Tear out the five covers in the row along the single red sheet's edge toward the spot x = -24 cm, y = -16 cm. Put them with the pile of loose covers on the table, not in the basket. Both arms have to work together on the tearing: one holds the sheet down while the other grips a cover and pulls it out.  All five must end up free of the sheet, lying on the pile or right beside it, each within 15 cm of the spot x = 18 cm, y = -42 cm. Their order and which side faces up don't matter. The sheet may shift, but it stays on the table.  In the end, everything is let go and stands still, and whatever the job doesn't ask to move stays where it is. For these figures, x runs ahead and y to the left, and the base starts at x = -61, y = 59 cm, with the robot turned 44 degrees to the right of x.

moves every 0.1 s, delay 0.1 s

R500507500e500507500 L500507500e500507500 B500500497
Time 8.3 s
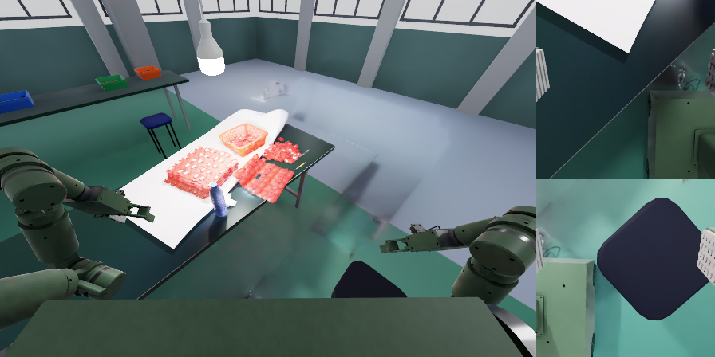C545 R606650315498595530600501503087e613637268 L392637336502596528600498501087e380624289 E500543

R500514500e500514500 L500514500e500514500
R500517499e501519506 L500517499e500518504
R500518500e501520506 L500518500e500520504
R500518500e500519502 L500518501e499519501
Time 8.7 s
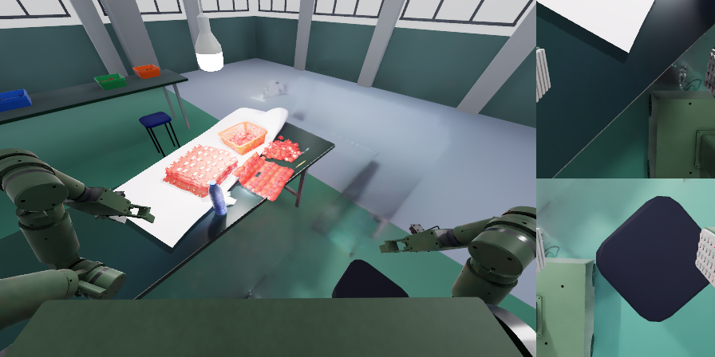C545 R605654316498595531600501504086e613640268 L390642334502596528600498502087e379627287 E500543

R500518499e501519507 L500518500e499518504
R500513500e501515508 L500513500e499514505
R500506500e501507504 L500506500e500507502
R500503500e501504504 L500503500e500503502
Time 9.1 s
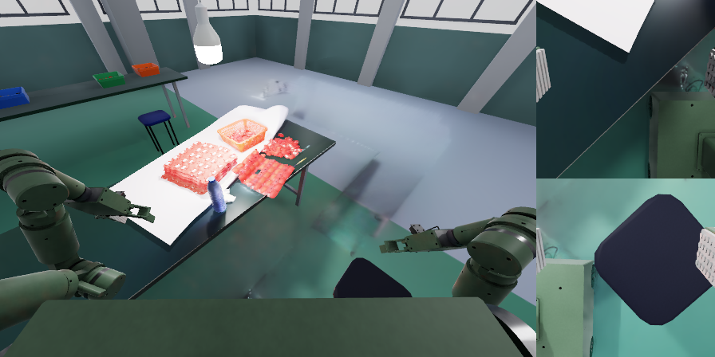C545 R608655319498595530600501503086e615641271 L393643339502596528600498501087e382628292 E500543

R500503500e500504505 L501503500e500504503
R500503499e501505506 L500503500e499504504
R500503499e501505508 L500503500e499504505
R500503500e501505509 L500503500e499504505
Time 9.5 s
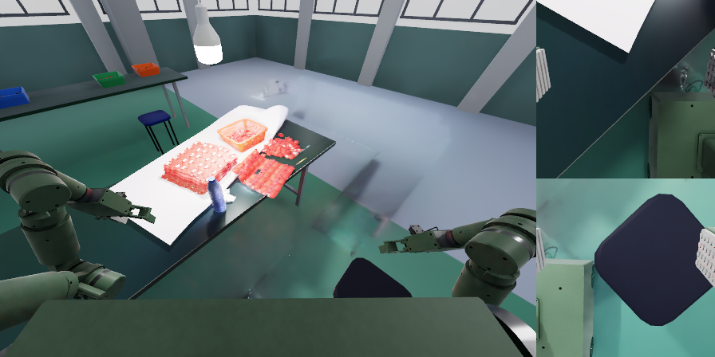C545 R608656319498595530600501503086e615642270 L393644340502596528600498501087e382629292 E500543

R499503500e502506511 L500503500e499505506
R500503499e502506512 L500503499e499505507
R500504501e500505504 L500504501e500505502
R500503500e500503501 L500503500e500503501
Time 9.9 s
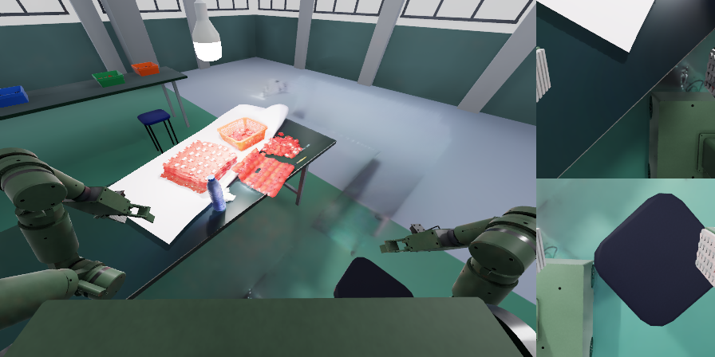C545 R606649315498595530600501504086e614635268 L392637335502596528600498501087e380622288 E500543

R500503500e500503503 L500503500e500503501
R500503500e501504504 L501503500e500503502
R500503499e501504505 L501503500e500504503
R500503499e501505506 L500503500e499504504
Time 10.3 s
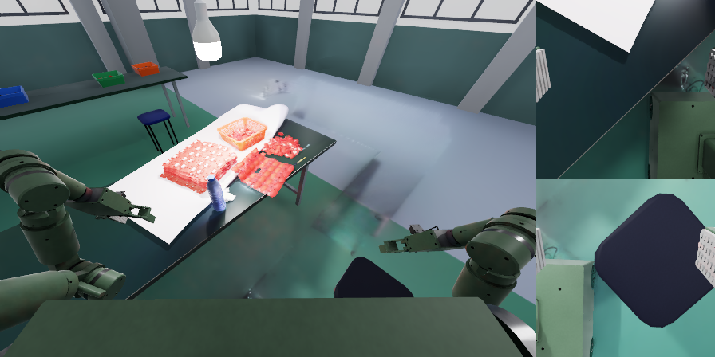C545 R606650315498595530600501504086e613636266 L392638335502596528600498501087e380623287 E500543

Re501504508 L500502500e499503504
Re501503509 Le499503505
Re501503510 Le499502506
Re501503510 Le499502506
Re502503510 Le499502506
Re502503510 Le499502506
Re501503510 Le499502506
Re501503510 Le499502506
Re502503510 Le499502506
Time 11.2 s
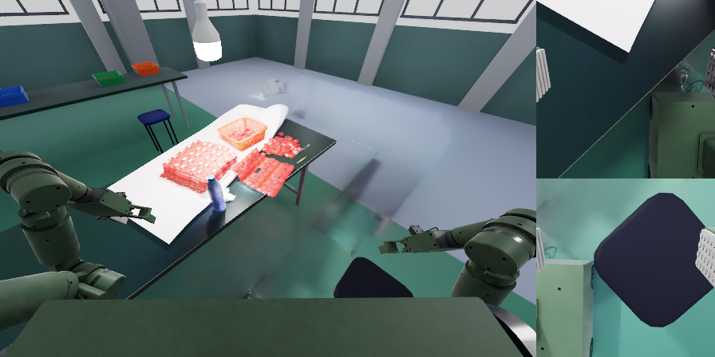C545 R606651315498595530600501504086e613636266 L392638335502596528600498501087e380623287 E500543

B505500500
B510500500
B515499500
B518499500
B519499501
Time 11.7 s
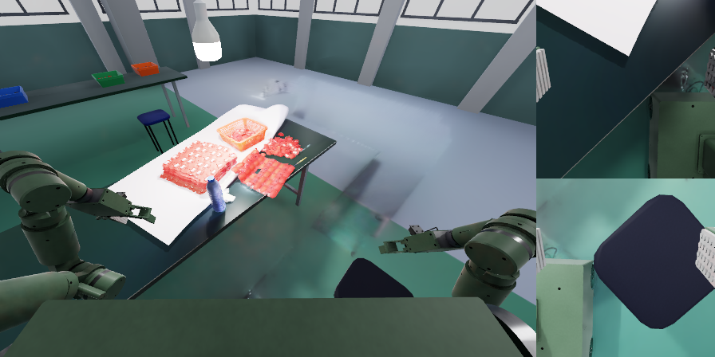C545 R607651317498595530600501504086e614637268 L393639336502596528600498502087e381623288 E500543

B519499501
B519499500
B519498500
B519498500
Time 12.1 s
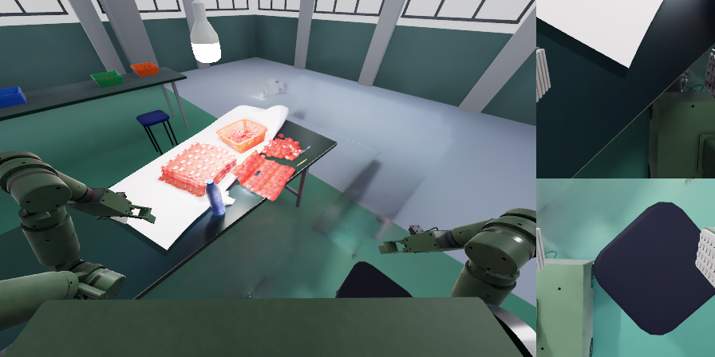C545 R603652316498595530600501504086e610638267 L389640336502596528600498501087e377624288 E500543

B519498500
B519498500
B519499500
B519499501
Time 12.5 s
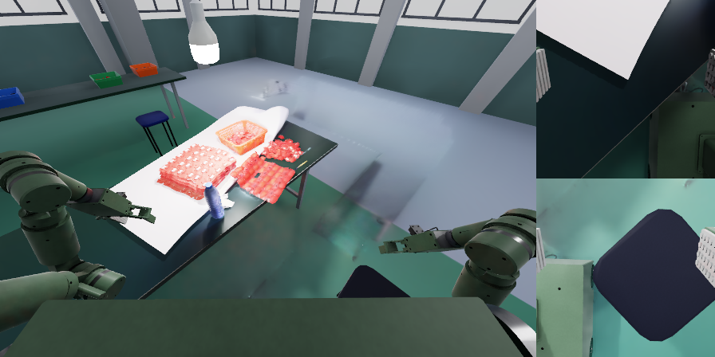C544 R605654316498595530600501503086e612640267 L391642338502596528600498501087e379627289 E500543

B519499501
B519498500
B519498500
B519498500
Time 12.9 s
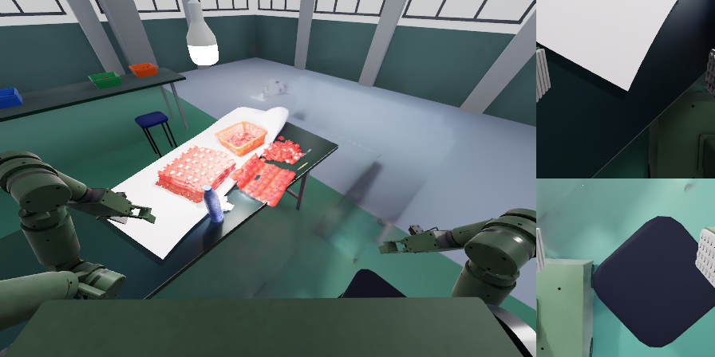C545 R606650317498595530600501503086e613636268 L392638338502596528600498501087e380623289 E500543

B519498500
B519499500
B519499500
B519499501
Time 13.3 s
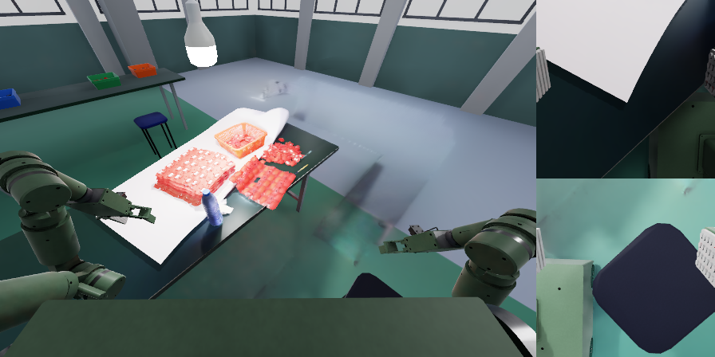C545 R608648316499595530600501503086e614634267 L394635338502596528600498500087e382620290 E500543

B519498501
B519498501
B519498500
B519498500
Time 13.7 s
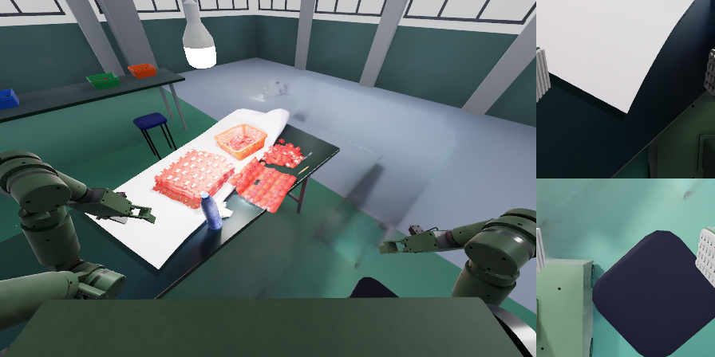C545 R609648319498595530600501504086e616634270 L395636339502596528600498501087e383620291 E500543

B519499500
B519499500
B519499500
B519498501
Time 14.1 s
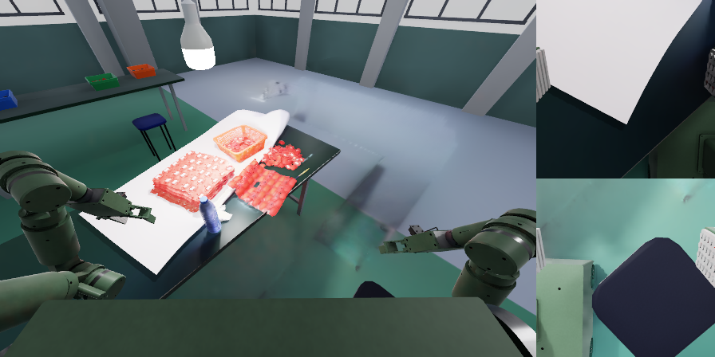C545 R609649317498595530600501504086e616635268 L394636337502596528600498501087e383621288 E500543

B519498501
B519498500
B519498500
B519499500
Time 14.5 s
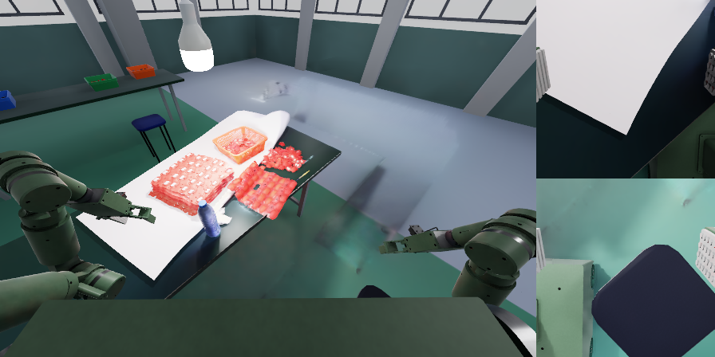C545 R606653317498595530600501504086e613639268 L392641337502596528600498501087e380626289 E500543

B519499500
B519499500
B519498501
B519498501
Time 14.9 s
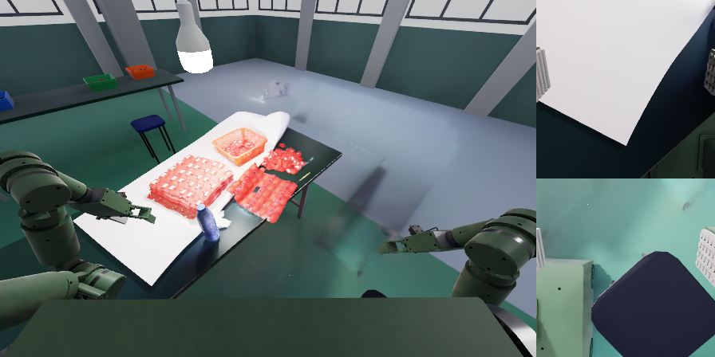C545 R606654316498595530600501504086e613640267 L392642335502596528600498501087e380626287 E500543

B519498500
B519498500
B519499501
B519499501
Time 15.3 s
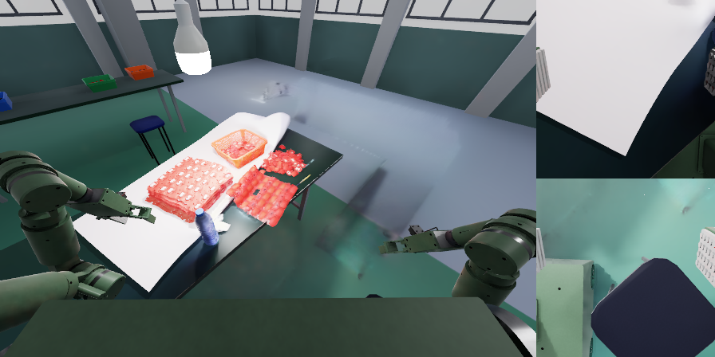C545 R609649318498595530600501504086e616635269 L394637337502596528600498501087e383622289 E500543

B519499500
B519498500
B519498500
B519498501
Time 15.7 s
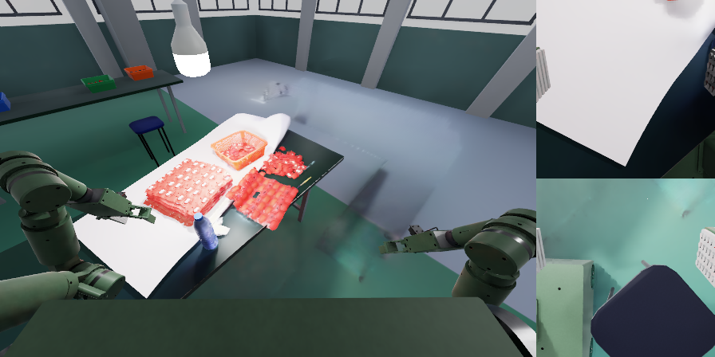C545 R605652315498595530600501504086e612638266 L391640335502596528600498501087e379624287 E500543

B519498501
B519499501
B519499500
B519499500
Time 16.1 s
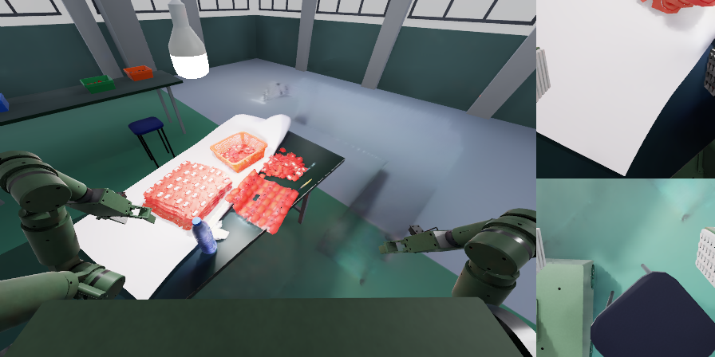C545 R607653314499595530600501503086e614638265 L393640336502596528600498500087e381625288 E500543

B520498500
B520498500
B519498501
B519498501
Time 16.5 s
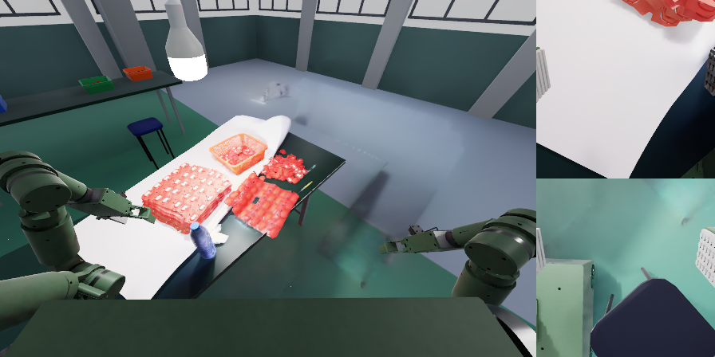C546 R609650312498595530600501504086e617636263 L395638331502596528600498502087e384623282 E500543

B519499501
B519499500
B519499500
B519498500
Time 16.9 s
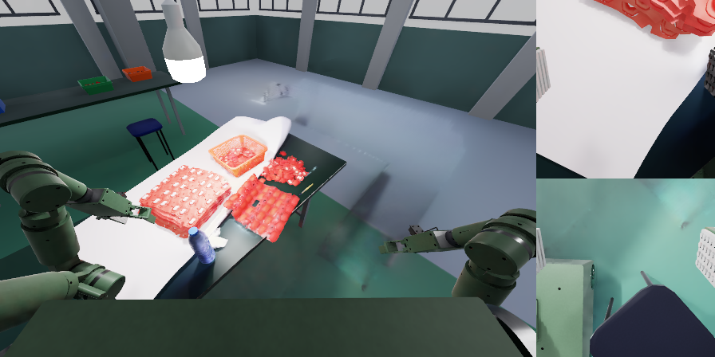C544 R608645319498595530600501504086e615631270 L394633338502596528600498502087e382617289 E500543

B519498500
B519498501
B519498501
B519499500
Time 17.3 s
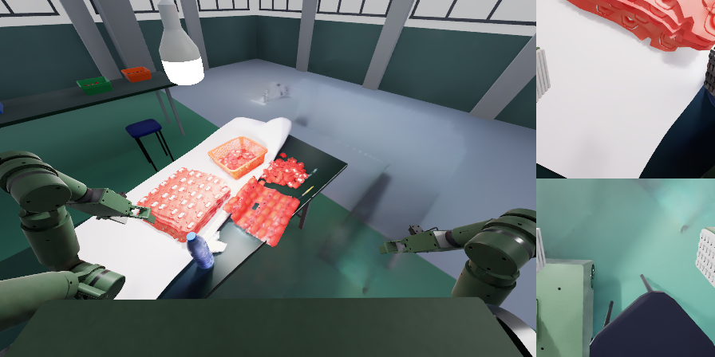C545 R607652316498595530600501504086e614637266 L393639335502596528600498501087e381624287 E500543

B519499500
B519499500
B519498501
B519498500
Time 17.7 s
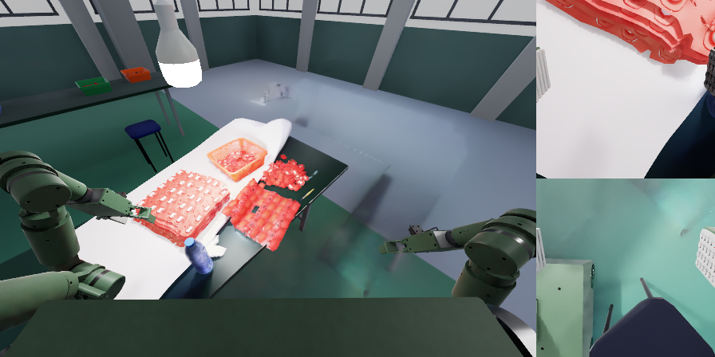C545 R606649315499595530600501503086e612635265 L392637337502596528600498500087e380622289 E500543

B519498500
B519498501
B519499501
B519499500
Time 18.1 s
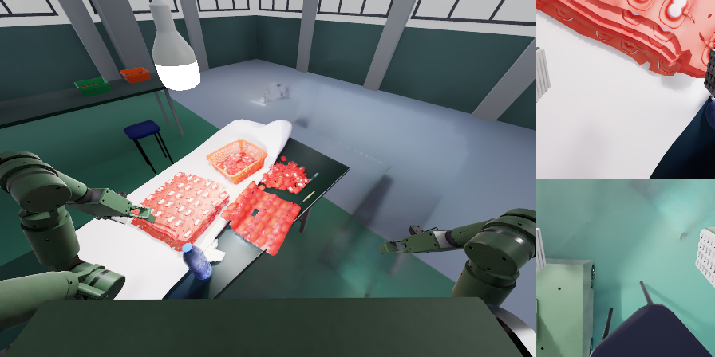C545 R605652314499595530600501502086e611638265 L391640337502596528600498500087e379625289 E500543

B519499500
B519498501
B519498501
B519498500
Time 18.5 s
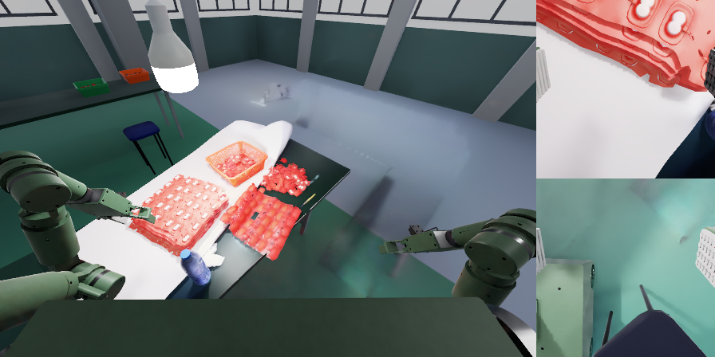C545 R607648317498595530600501505086e614634268 L392636335502596528600498502087e381621287 E500543

B519498500
B519499501
B519499501
B519499500
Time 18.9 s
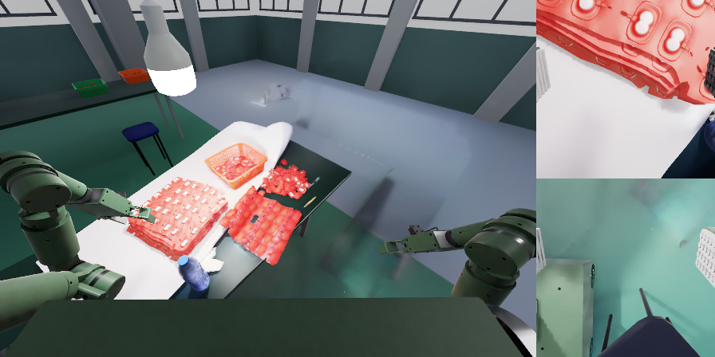C545 R609651318498595530600501504086e616636269 L394638337502596528600498501087e383623289 E500543

B519499500
B519498500
B519498501
B519498501
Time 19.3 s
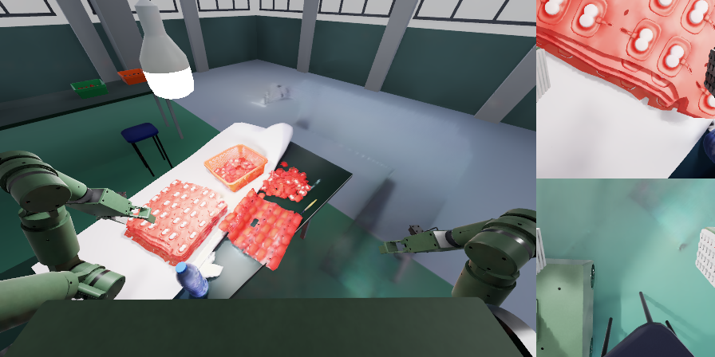C545 R603656316498595530600501505086e611642267 L389644334501596528600498502087e378629286 E500543

B519498500
B519499500
B519499501
B519499500
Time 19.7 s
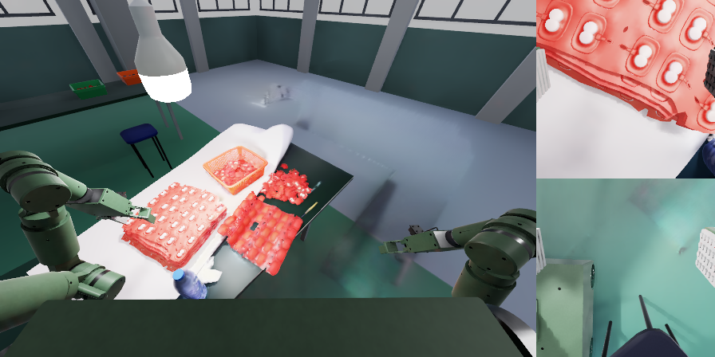C544 R607647315498595530600501504086e615633266 L393635334502596528600498502087e382620286 E500543

B519498500
B519498501
B519498501
B520498500
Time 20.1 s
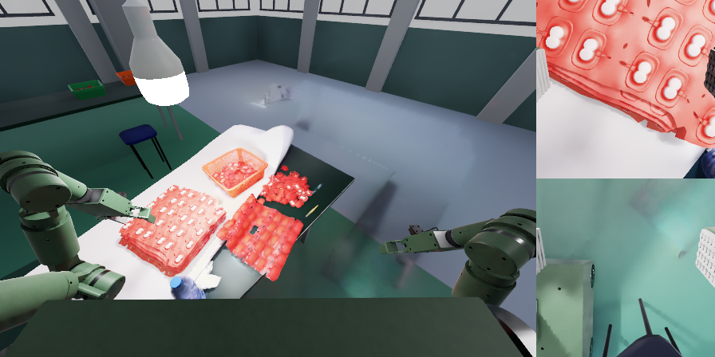C545 R611655311498595530600501503086e617641262 L396642332502596528600498501087e384627284 E500543

B520499500
B520499500
B519499500
B519499500
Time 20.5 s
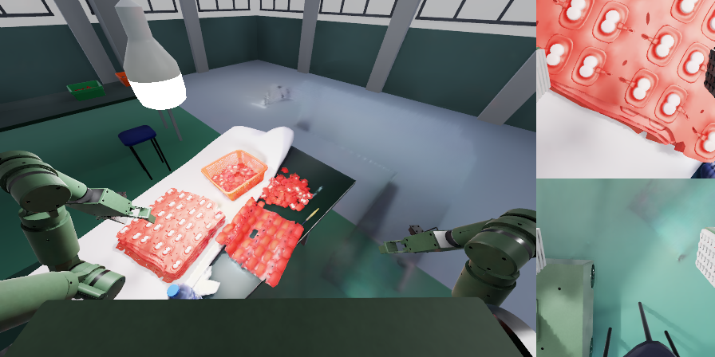C544 R608652319498595530600501504086e615638270 L393640338502596528600498502087e382625289 E500543

B519498501
B519498501
B519498500
B519498500
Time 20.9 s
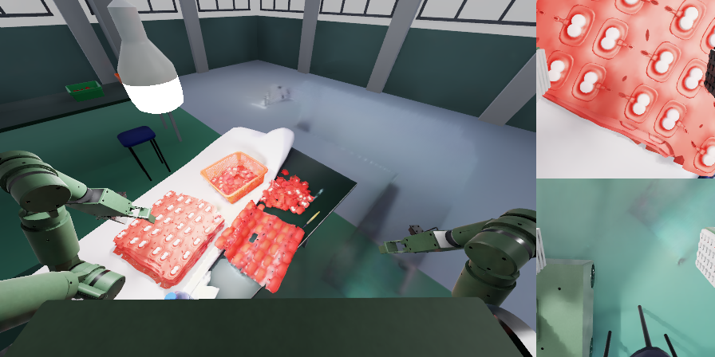C545 R603651314498595530600501504086e610637265 L389639333502596528600498501087e377623285 E500543

B514499500
B509499500
hold
hold
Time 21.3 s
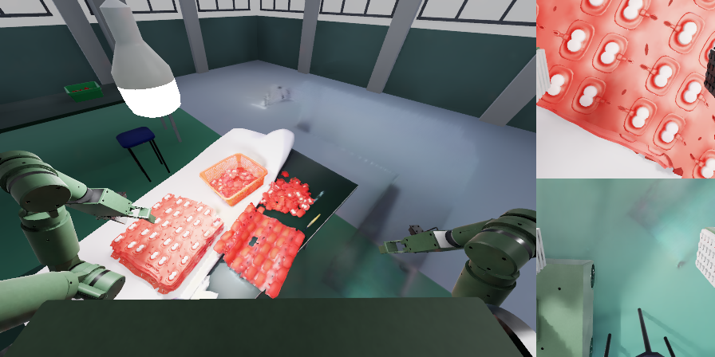C545 R607649314499595530600501503086e614635264 L393636336502596528600498500087e381621287 E500543

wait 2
R496504501502498498460 L505503505500501501500
R492507503503496496460 L510505510501502503500
R483514503506492493460 L521510520502503506500
R476519505509489490475e535502461 L531514529502504508500
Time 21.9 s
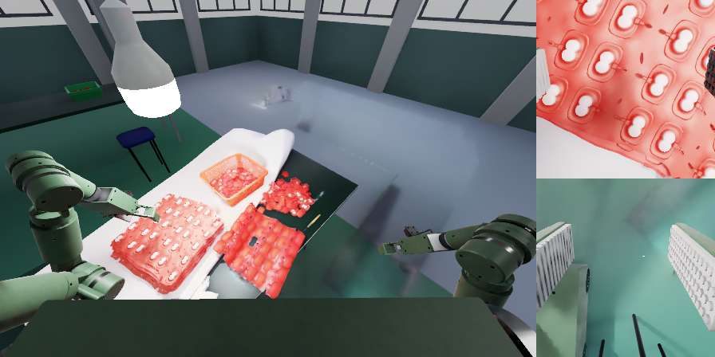C544 R602648322501593537599494511039e618631264 L397635343498595530600503499087e381617290 E500543

R473524504509486488495e541496463 L535516532503505509500
R473526505510485487500 L536516534503506510500e508492513
R468527505512485486500 L537516534503505510500e513489516
R465529506513484485500 L536515534503504510500
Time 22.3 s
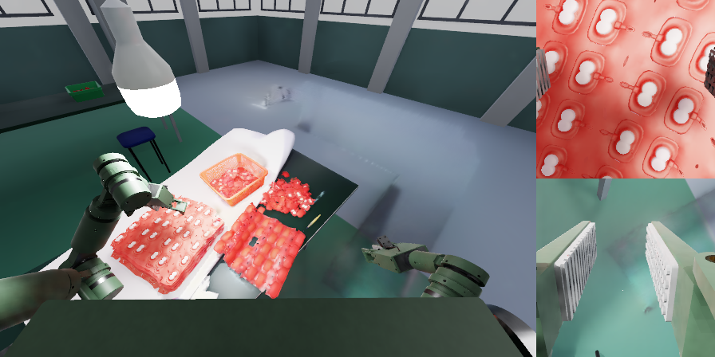C544 R589657325508584554592473528032e630631251 L412642358486593534598517492087e387614295 E500543

R460531504514481484500e518493489 L540516529502502508500
R458532502516479483500e515494495 L543515525501500506500
R455530497519476484500 L546515517499496504500
R454528492520475485500 L549515512499492502500
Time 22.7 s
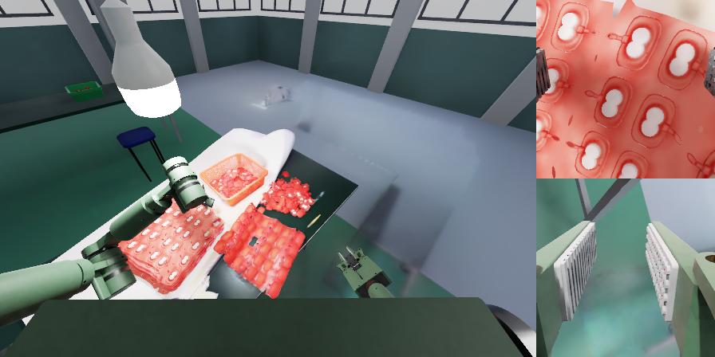C544 R570670327505564576570444543032e636628246 L430649369477591535596527493087e401609301 E500543

R454525485520474486500 L552514502497487498500
R454521482520473488500 L552513494496483495500
R456517477521473490500 L552511486495481493500e553486494
R457515473521473491500 L551510479494479491500e547485492
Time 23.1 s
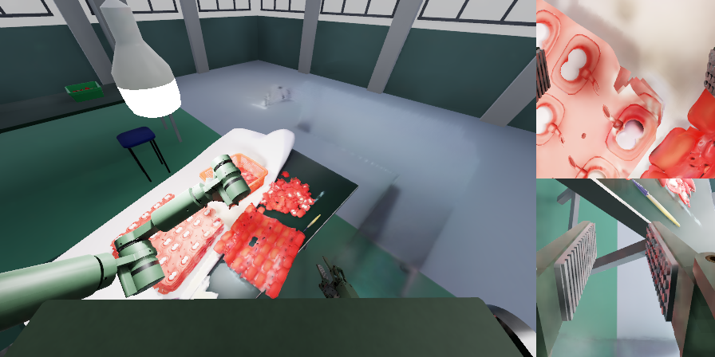C544 R550678319480538590541419543032e638627247 L452655368475594524596521516087e422603302 E500543

R457513469520472491500 L550510474494477489500
R457510467520471492500 L547508472494476489500
R457510467521471493500 L547508472493475488500
R457510467521471493500 L547508472493475488500e517491495
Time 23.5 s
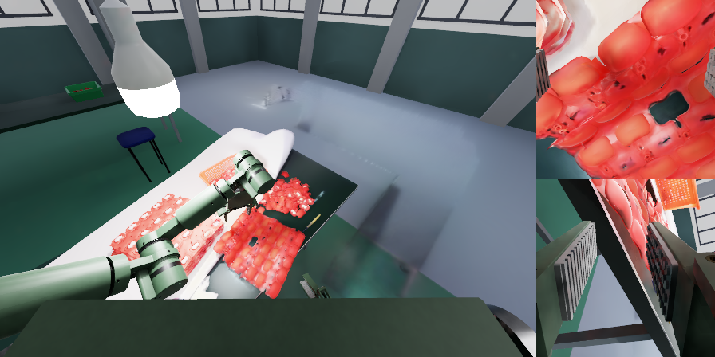C544 R530682305444514582515405527032e636627254 L473659356487599507586508550087e437598298 E500543

R458509468520472493500 L547509471494475488500e512495496
R460509470519474494500 L546508472494476489500
R478505484510486497500e488502515 L526505484496487494500e504500497
R488502492505492498500 L525505485496487494500
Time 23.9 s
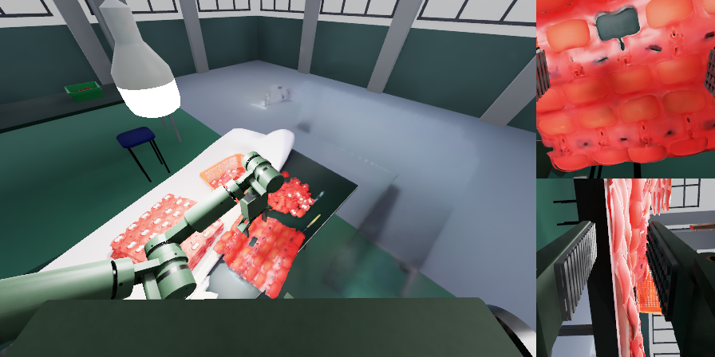C544 R516685293421502561502400506032e630628262 L490662346501600497568501574087e442597296 E500543

R493501495503495499500e497500505 L517504490498490495500e498503499
R492502494504495499500 L524505484497488494500
R494502495503496499500 L524505485496486494500
R498500499 L519504487497490495500e496505500
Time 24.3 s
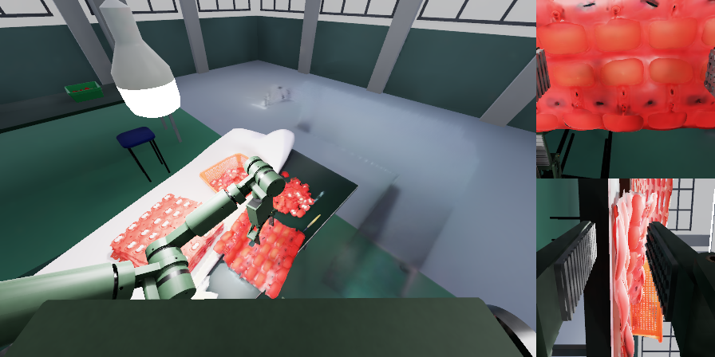C544 R512686291416501554500400501032e628628264 L500664340511599494551500586087e442598295 E500543

L509502494499495498500e493503504
hold
hold
hold
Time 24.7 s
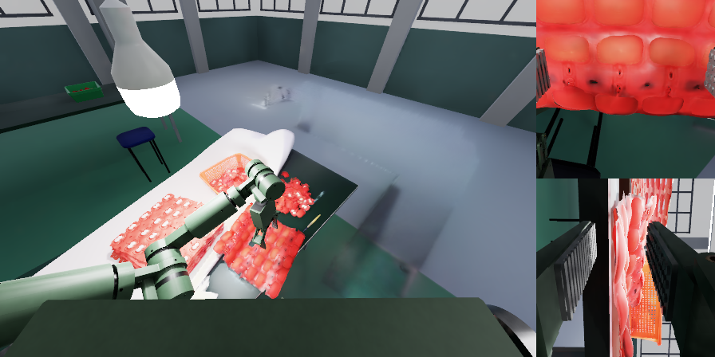C544 R512686291416501554500400501032e628628264 L503664339513599493548500588087e441599294 E500543

L501505499500500500495
L501511498500500501495
L502522495501500502495
L503531493502500502500e491509500
L502536491501500503500e491508501
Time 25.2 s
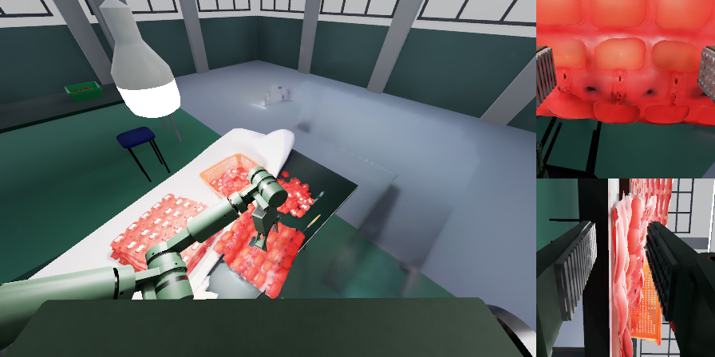C544 R512686291416501554500400501032e628628264 L504673337511599495548499588081e441601293 E500543

L500537492501500504500
L501529494
L501520496501500501500
L500514498
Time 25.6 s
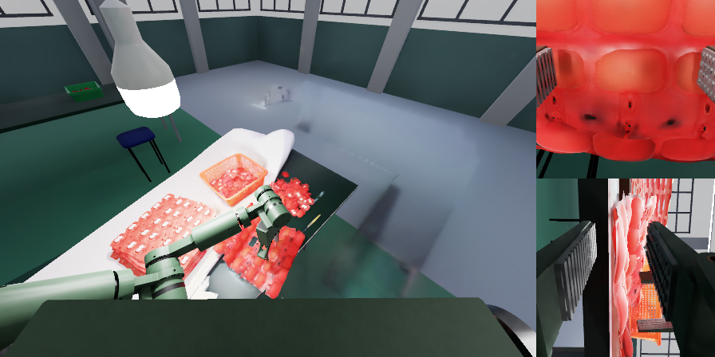C544 R512686291416501554500400501032e628628264 L505684335508600496548499588081e440604292 E500543

L500511498
L500505499500500500495
L500501500500500500495
L500500500500500500495
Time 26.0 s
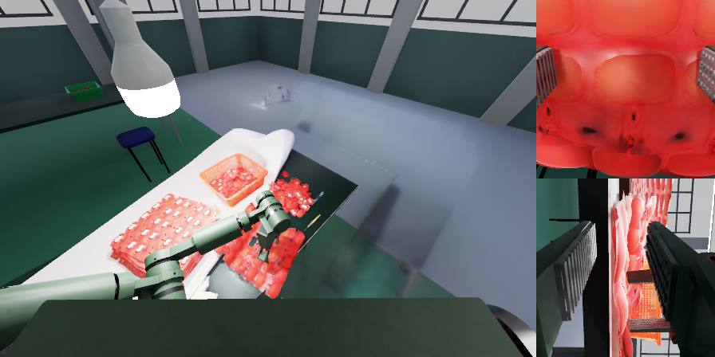C544 R512686291416501554500400501032e628628264 L505688334508600497548499588076e440605291 E500543

L500500500500500500495
L500501500500500500495
L500501500500500500495
L500500500500500500495
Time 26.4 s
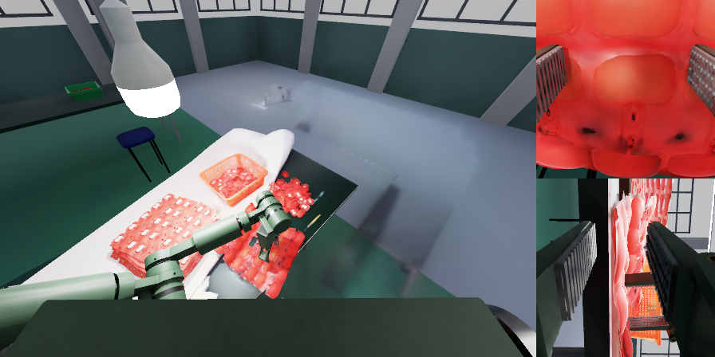C544 R512686291416501554500400501032e628628264 L505688334508600497548499588070e440605291 E500543

L500500500500500500495
L500500500500500500495
L500500500500500500495
L500501500500500500495
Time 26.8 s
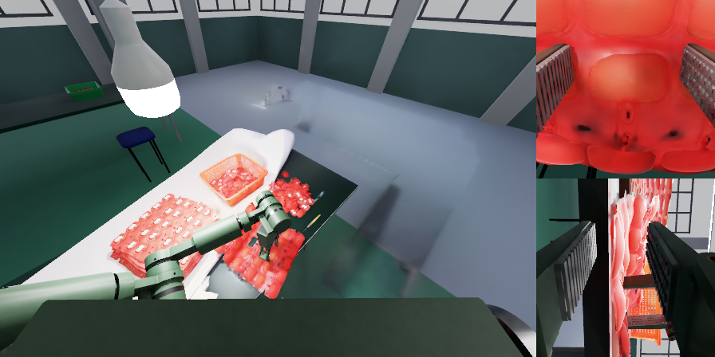C544 R512686291416501554500400501032e628628264 L505688334508600497548499588064e440605291 E500543

L500501500500500500495
L499500500500500500495
L500500500500500500495
L500500500500500500495e500497503
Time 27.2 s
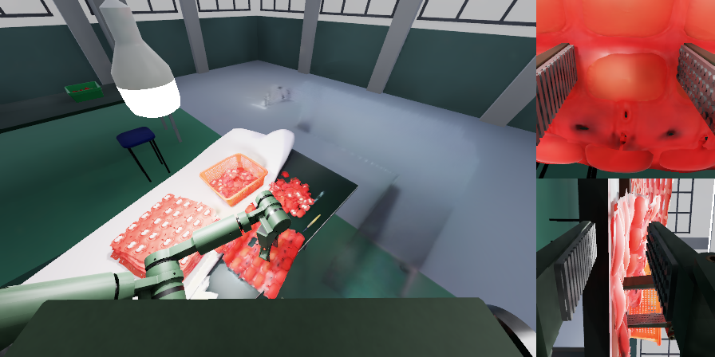C544 R512686291416501554500400501032e628628264 L505688334508600497548499588060e439605291 E500543

L500500499500502500507
L500500498500503500500
L500500496500505500500
L500501495500507500500
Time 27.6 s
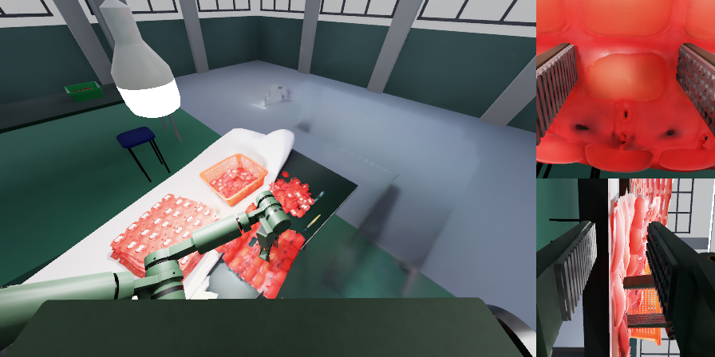C544 R512686291416501554500400501032e628628264 L505688334508600497551499586060e439605292 E500543

L500501495500507500500
L500500494500507500500
L499500494499507501500
L499500494499507501500
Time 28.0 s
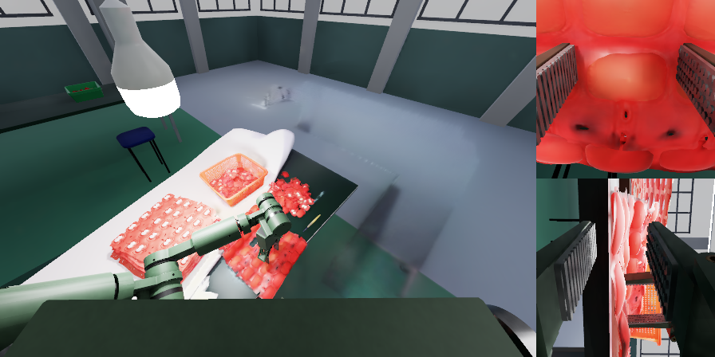C544 R512686291416501554500400501032e628628264 L505688332507600496560499580060e439606291 E500543

L500500494500507500500
L500501495500507499500
L500501496500506500500
L500500496500504500500
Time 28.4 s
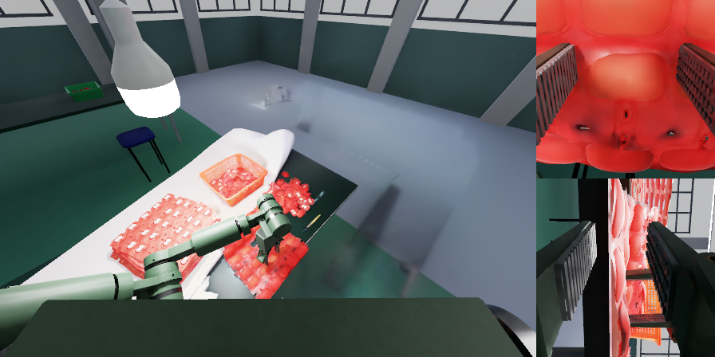C544 R512686291416501554500400501032e628628264 L505688330506600495567499574060e438606291 E500543

L500500497
hold
hold
hold
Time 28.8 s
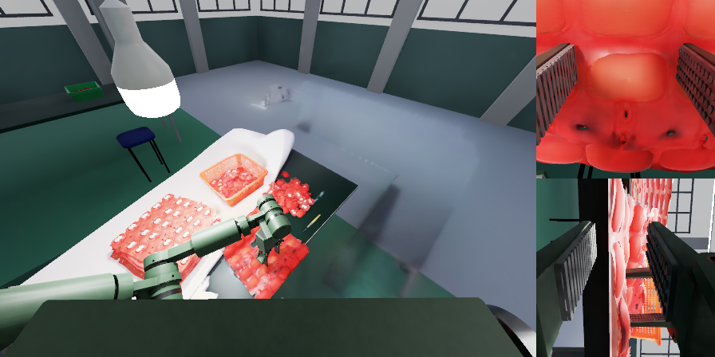C544 R512686291416501554500400501032e628628264 L505688329506600495568499573060e438606291 E500543

R494501502
R489501504
R481500507
R476501509
R474500509
